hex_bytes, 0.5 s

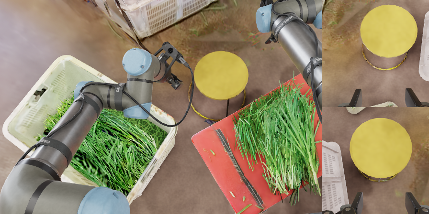R 273 990 613, -31 95 -7, -30 -3 95, 62. L -76 968 447, 28 92 26, 66 1 -75, 61. Camera 1496, -12 94 32, 99 13 0

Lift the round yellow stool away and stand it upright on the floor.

5FB9DFDB491F7D058A4BF8B6861F037607DC9404BF
